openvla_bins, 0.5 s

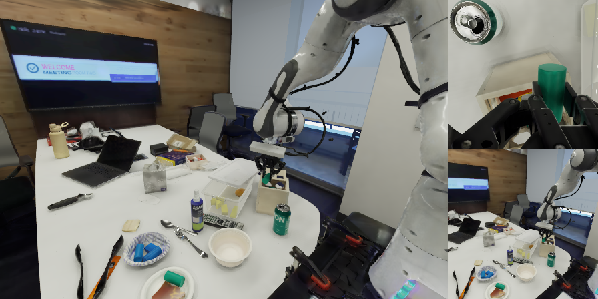R 191 125 882, -4 94 35, -87 -21 45, 28. Camera 609, 3 -94 -34

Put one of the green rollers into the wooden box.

155 116 155 128 128 128 1
